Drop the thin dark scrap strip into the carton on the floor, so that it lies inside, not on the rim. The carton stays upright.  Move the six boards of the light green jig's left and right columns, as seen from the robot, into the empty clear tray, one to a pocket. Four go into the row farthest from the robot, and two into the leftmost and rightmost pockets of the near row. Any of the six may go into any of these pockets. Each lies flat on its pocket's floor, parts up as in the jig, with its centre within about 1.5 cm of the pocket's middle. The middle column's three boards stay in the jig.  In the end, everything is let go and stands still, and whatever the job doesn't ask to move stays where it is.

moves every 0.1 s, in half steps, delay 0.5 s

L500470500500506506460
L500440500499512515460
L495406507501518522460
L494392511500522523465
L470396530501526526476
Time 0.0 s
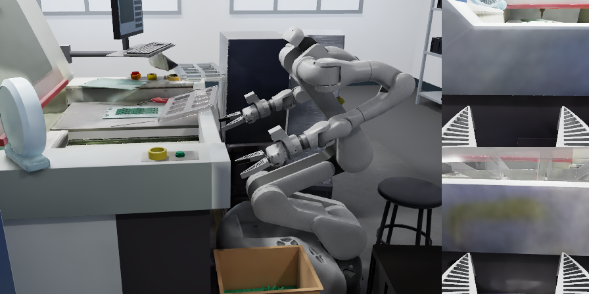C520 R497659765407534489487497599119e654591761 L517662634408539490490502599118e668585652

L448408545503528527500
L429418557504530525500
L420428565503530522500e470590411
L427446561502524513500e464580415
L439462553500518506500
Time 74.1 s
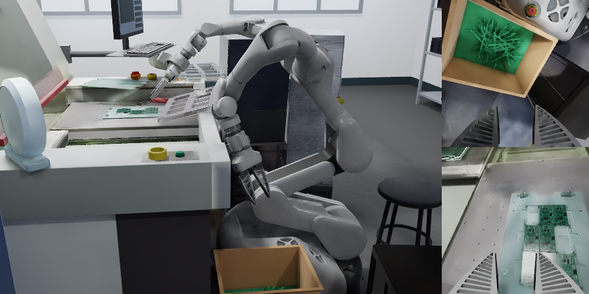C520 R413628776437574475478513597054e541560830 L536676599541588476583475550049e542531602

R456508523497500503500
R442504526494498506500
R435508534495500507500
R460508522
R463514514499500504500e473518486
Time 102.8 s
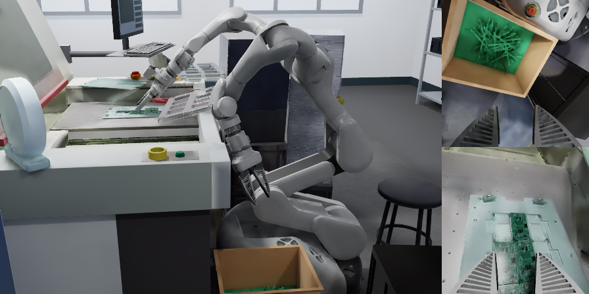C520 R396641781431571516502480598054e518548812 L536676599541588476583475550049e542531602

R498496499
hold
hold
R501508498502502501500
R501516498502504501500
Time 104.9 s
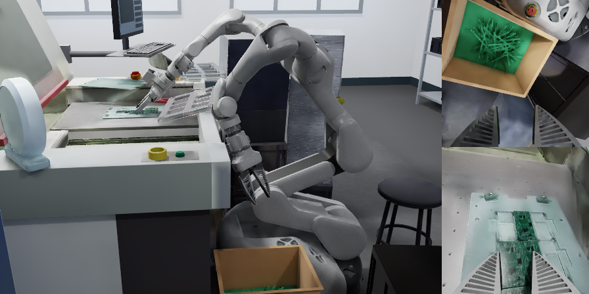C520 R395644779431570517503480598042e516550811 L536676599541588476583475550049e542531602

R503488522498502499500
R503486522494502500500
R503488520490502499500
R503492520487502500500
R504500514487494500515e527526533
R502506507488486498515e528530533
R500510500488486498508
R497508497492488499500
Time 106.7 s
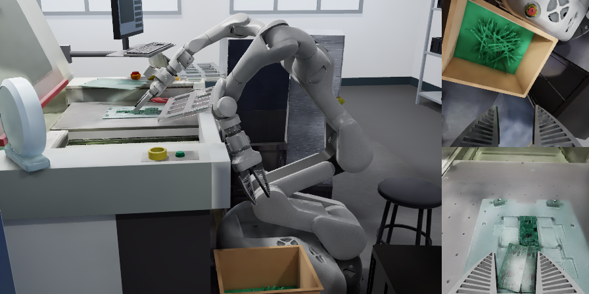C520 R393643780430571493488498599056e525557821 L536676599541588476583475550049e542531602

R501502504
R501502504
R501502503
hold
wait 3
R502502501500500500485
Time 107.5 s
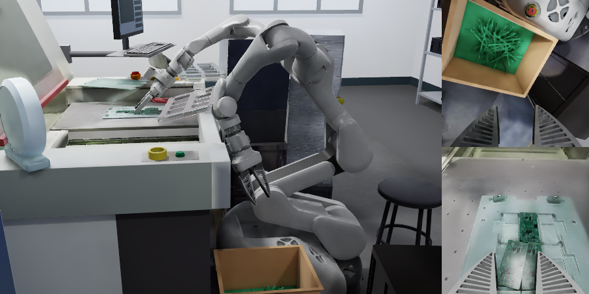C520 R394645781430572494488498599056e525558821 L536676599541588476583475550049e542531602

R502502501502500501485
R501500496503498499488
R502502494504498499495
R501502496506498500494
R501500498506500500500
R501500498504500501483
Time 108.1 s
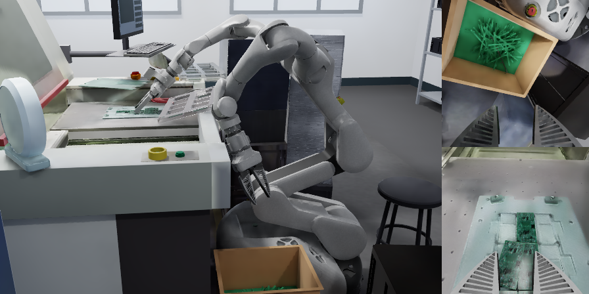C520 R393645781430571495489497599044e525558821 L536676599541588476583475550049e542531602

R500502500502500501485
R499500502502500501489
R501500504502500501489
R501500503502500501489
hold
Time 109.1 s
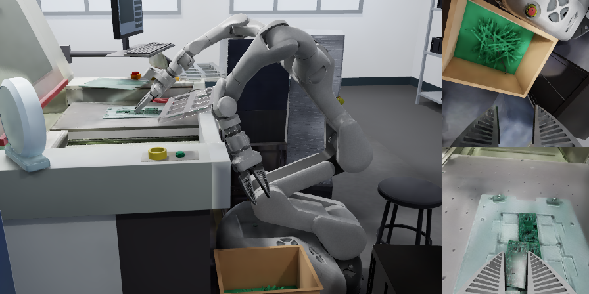C520 R394645780430571497488493599029e524557820 L536676599541588476583475550049e542531602

R527442489498504495490
R550454479496506492490
R556458475496506492490e522496514
R558464474496506492490e522502514
R564476474494506492490
R565476472494506492490
R536480483497504497490
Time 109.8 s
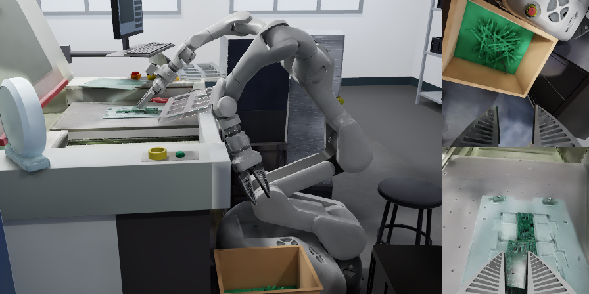C520 R399639780433574499490493599029e527554821 L536676599541588476583475550049e542531602

R537482486498504495490
R556482480497506490490
R564476474497506490490
R538482484
R535482485497504497490
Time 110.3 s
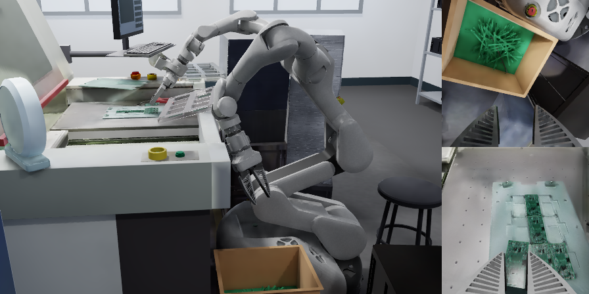C520 R415634775439579500495496600029e532553824 L536676599541588476583475550049e542531602

R549484481496506494490e520468498
R545480480496504494490e520458497
R530468481497502497490
R516478484
R516488491500502500490
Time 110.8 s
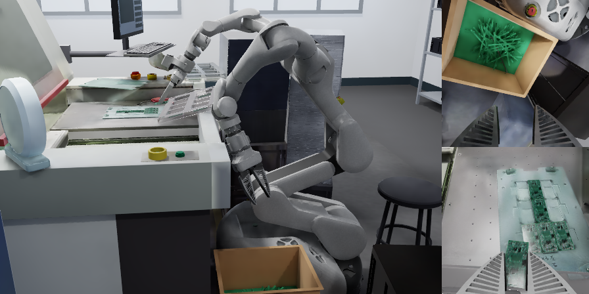C520 R427631771445583502499498600029e534551825 L536676599541588476583475550049e542531602

R520490490499504497490e510472495
R518490491e511468493
R508484488
R507486486497500501490
R508490488
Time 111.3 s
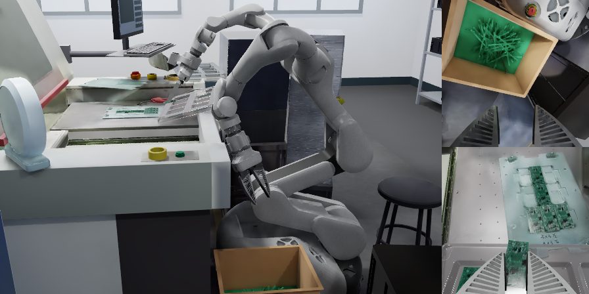C520 R437629768450586501502500600029e538545825 L536676599541588476583475550049e542531602

R509492493498502499490
R508492494e506478494
R506492494e507476492
R501488490498500499490
R499492491
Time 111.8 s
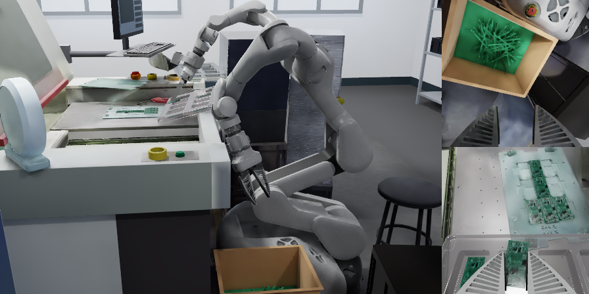C520 R441628767451587502504500600029e540541824 L536676599541588476583475550049e542531602

R496492492
R499494491
R499494491
R497494490
R496496492
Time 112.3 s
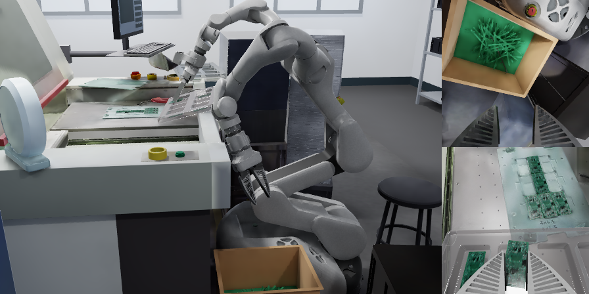C520 R444628767453588503505499600029e541538823 L536676599541588476583475550049e542531602

R499498496
hold
hold
R504512499496494501490
R509524499493490502490
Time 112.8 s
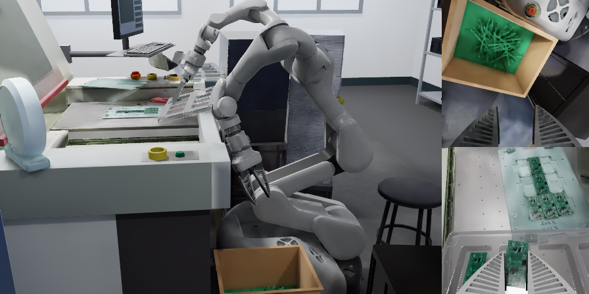C520 R443627766453588503505500600029e540538823 L536676599541588476583475550049e542531602

R513524500493490502490
R510514497493492502490
R505512498
R504512499
R504512501e497524508
R501510503e498524506
R504514506
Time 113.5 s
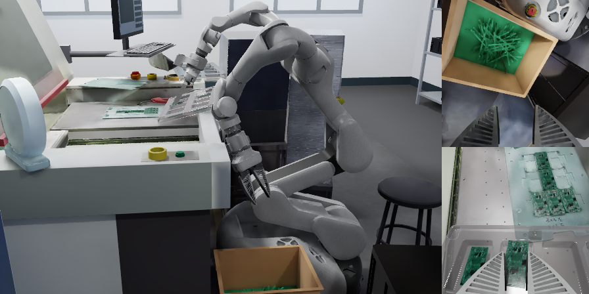C520 R445631766452588496500505600029e543544826 L536676599541588476583475550049e542531602

R506516506
R504514508
R501510509503500499514
R501506509503500499505
R499504508
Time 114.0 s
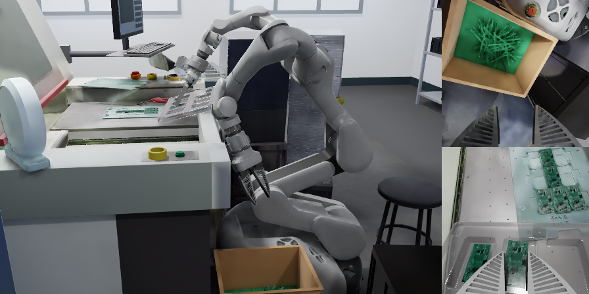C520 R446633765452587493498507600029e545548828 L536676599541588476583475550049e542531602

R500504506
R500504506
R500502506
R501502504
R501502504
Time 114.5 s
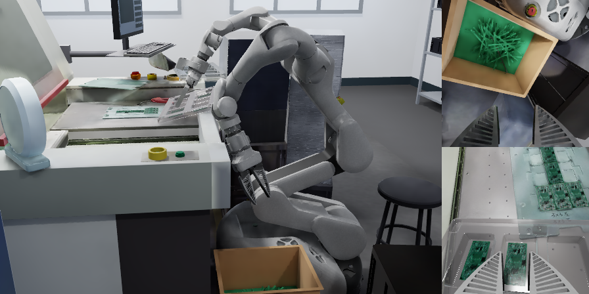C520 R446635765452587493498507600035e545549829 L536676599541588476583475550049e542531602

hold
hold
hold
R489472502502500501500
R477444505503500503500
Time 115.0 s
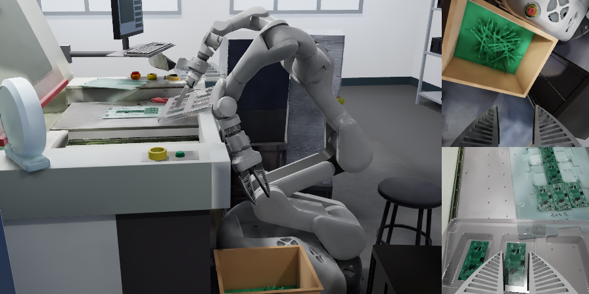C520 R446635765452587493498506600034e544549828 L536676599541588476583475550049e542531602

R457460519509502510522
R446490534516502516522
R439502540517502519512e484510497
R443508535516500516500e484514498
R444514533516500516500
R445514536517502519500
R467510520509502510500
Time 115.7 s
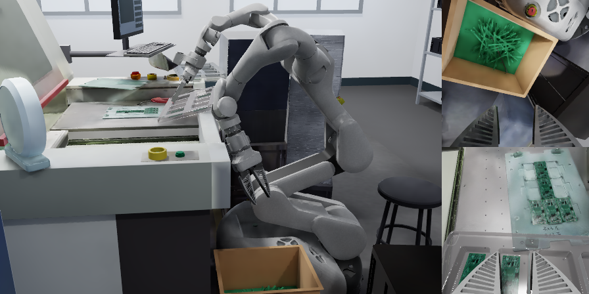C520 R440629769448585498498501600048e543546827 L536676599541588476583475550049e542531602

R472518513506500506500
R457518519509500510500
R467518509506500506500
R475522500e480518495
R475522493499498502500e480520497
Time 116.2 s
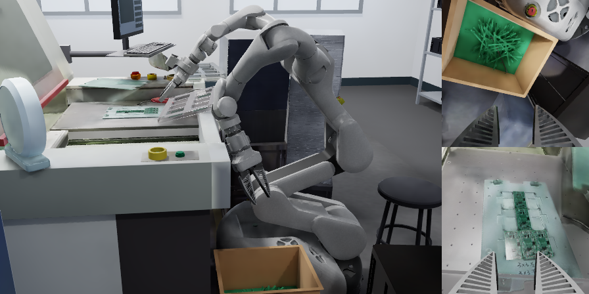C520 R425630779435575512500485599054e539548826 L536676599541588476583475550049e542531602

R482528498
R489516494
R488510492
R487508489
R487508489
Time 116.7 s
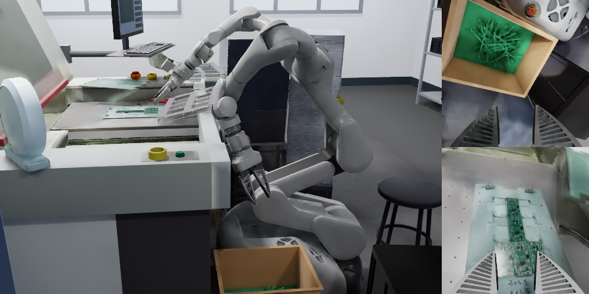C520 R417634783431570516501479598054e535549824 L536676599541588476583475550049e542531602

R489508490
R489508490
R489506490
R489506490
R491504490
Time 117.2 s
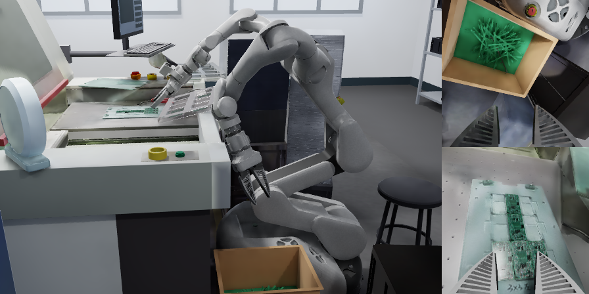C520 R415638784431571517502479598054e532551823 L536676599541588476583475550049e542531602

R493502489
R495498490
R495496490
R495496490
R495496490
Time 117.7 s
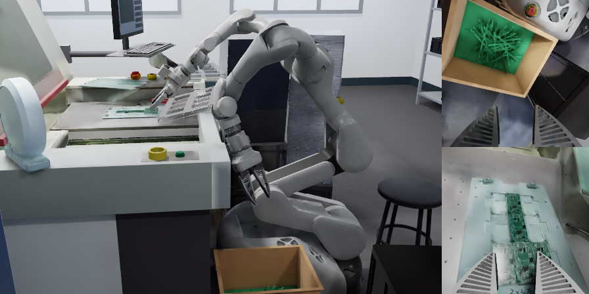C520 R413640783431571517502479598054e530551823 L536676599541588476583475550049e542531602

R498498495
hold
hold
hold
hold
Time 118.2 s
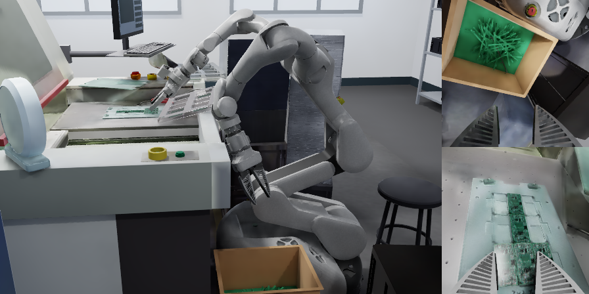C520 R413640783431571516501479598054e530551822 L536676599541588476583475550049e542531602

R501508498501504503500
R503516499501506503500
R506522502
R505518504
R505512504
R504510506
R504508508
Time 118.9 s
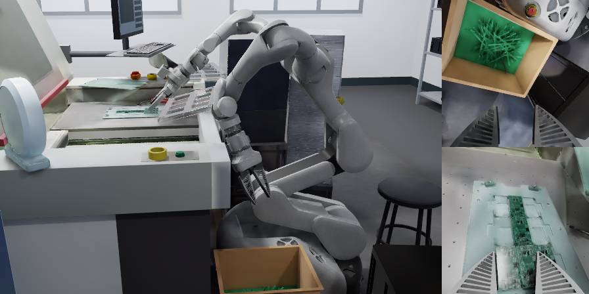C520 R412640782430570516502480598054e529552822 L536676599541588476583475550049e542531602

R504508508
R504508508
R504508506
R504508506501502498487
R504506506501502498487
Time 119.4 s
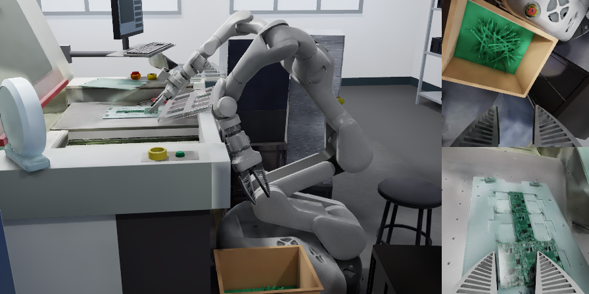C520 R412643781430570517503480598054e528553822 L536676599541588476583475550049e542531602

R502504505501502498494
R504504508
R503504510
R502502507
R502496513
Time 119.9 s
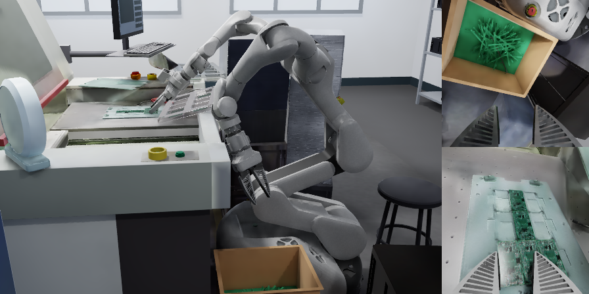C520 R412644781430570517503480598045e528553822 L536676599541588476583475550049e542531602

R500492517
R502488520497502501500
R502486520494502500500
R502488518489502500500
R502492518487502500500
R499496515487494500514
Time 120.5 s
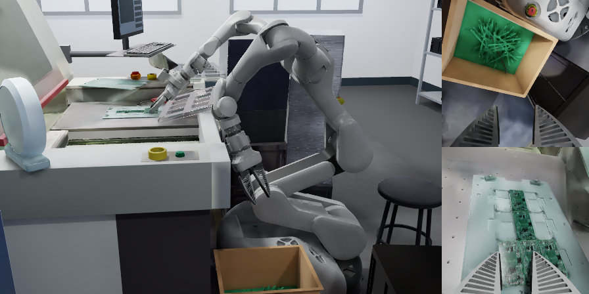C520 R412644781431570516503480598043e528553822 L536676599541588476583475550050e542531602

R499502510489486500514e539550527
R496506501489484500507e531552521
R498512493490486499500
R497506490494488500500
R496504488494488500500
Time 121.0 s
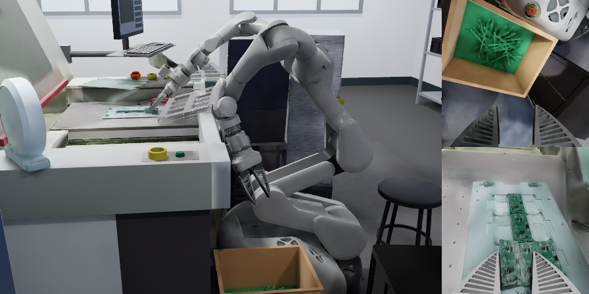C520 R412642783430571509502489599047e534556826 L536676599541588476583475550050e542531602

R497500490496492499500
R499502496e501518503
R500504494e501520503
R506518502
R502512501
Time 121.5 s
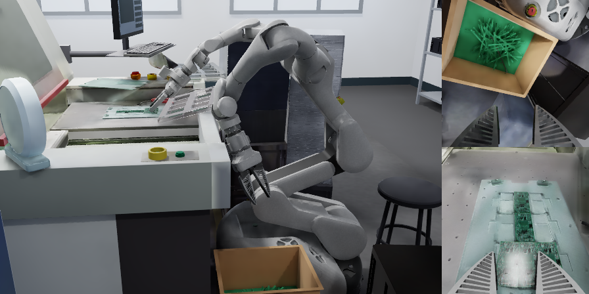C520 R411644783430571496491496599057e540564830 L536676599541588476583475550050e542531602

R501504498
hold
hold
hold
R501500498500500500485
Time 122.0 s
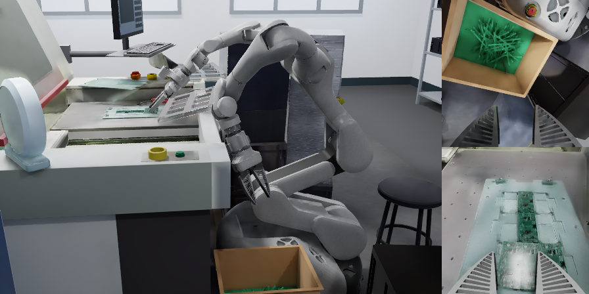C520 R411645783431572494488497599057e540566830 L536676599541588476583475550050e542531602

R501500498502500501485
R501502496502500501487
R502502494504498501494
R503502492504498499494
R502502494506500500500
R503502499504500499483
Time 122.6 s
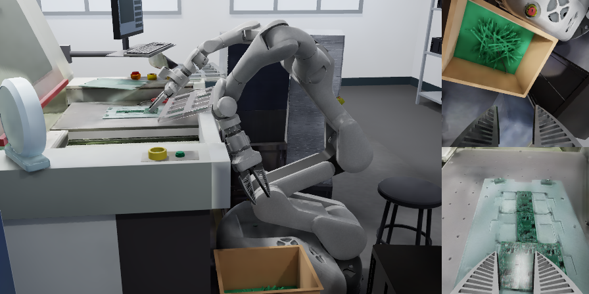C520 R411645783430572495489496599045e540566830 L536676599541588476583475550050e542531602

R503502499500500500485
R502500501500502500490
R502500501500500500490
R502502501500500500490
hold
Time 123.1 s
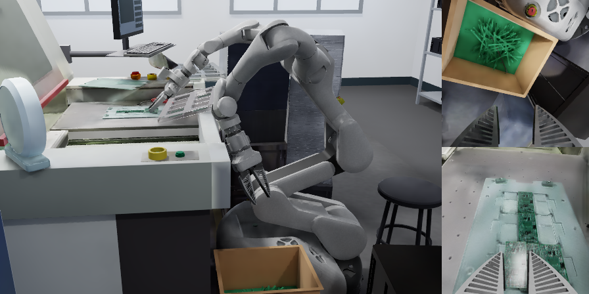C520 R411645783430571497488493599031e539565829 L536676599541588476583475550050e542531602

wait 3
R502472501
R502444501
R512412502499504497490
R524394504498506493490
R541422504498508487490
R557460507498512482490
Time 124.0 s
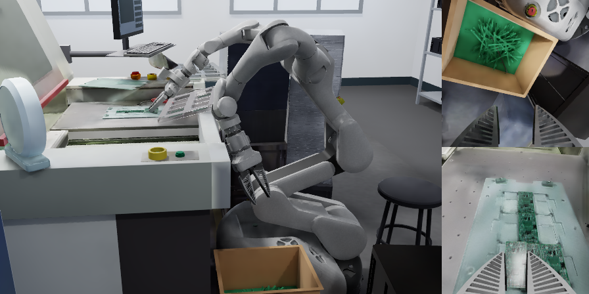C520 R411645783430571497488493599028e539565829 L536676599541588476583475550050e542531602

R557478506498510482490e505480498
R555480507498510482490
R551484505497510484490
R542484507498508487490
R536488506500508489490e508464494
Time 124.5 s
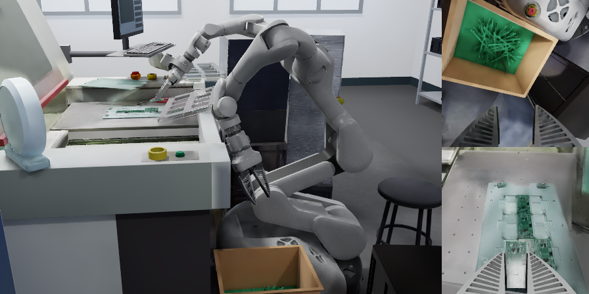C520 R419631782436577498491496600028e540559829 L536676599541588476583475550050e542531602

R514488507499506496490e506466494
R505482504501504498490
R513488498498504495490
R516492502499504496490
R513492505499504496490
